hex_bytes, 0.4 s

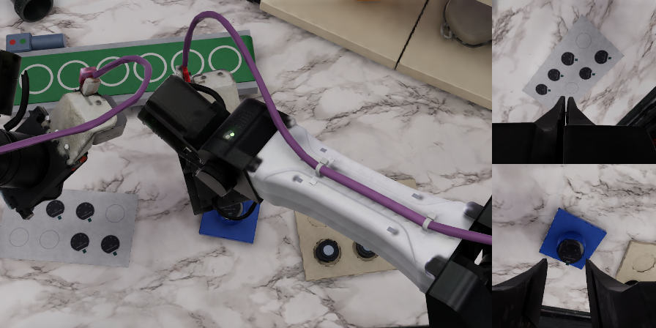R -17 776 254, -10 94 32, 96 0 29, 43. L -219 722 241, 33 91 25, 59 1 -81, 0. Camera 853, 1 94 35, 100 -1 0

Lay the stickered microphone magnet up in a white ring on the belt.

7C58098968008008007CC7A27B77DB7F4800809FFF
